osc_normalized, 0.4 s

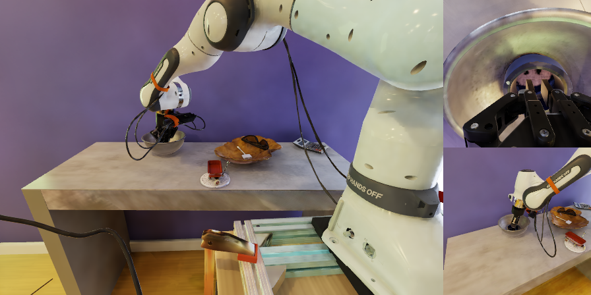R 642 496 34, 17 14 -97, -69 72 -2, 17. Camera -288 311 387, 92 -8 -37, -9 -100 0

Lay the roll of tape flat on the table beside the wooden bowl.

[0.002, 0.001, 0.002, 0.000, 0.000, 0.000, 0.63]
